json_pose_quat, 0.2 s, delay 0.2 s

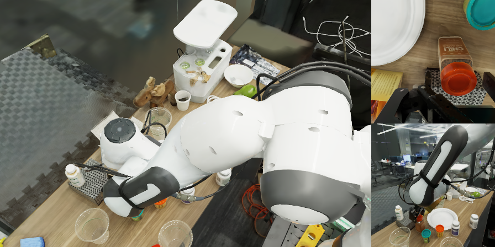R 652 171 98, 21 4 -98, -17 98 0, 65. Camera 242 396 978, 34 -49 -80, -82 -57 0
{"arm": {"position": [0.652, 0.171, 0.098], "rotation": [0.106, -0.086, 0.991, 0.009], "gripper": 0.065}}

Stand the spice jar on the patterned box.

{"arm": {"position": [0.651, 0.171, 0.099], "rotation": [0.100, -0.086, 0.991, 0.010], "gripper": 0.021}}
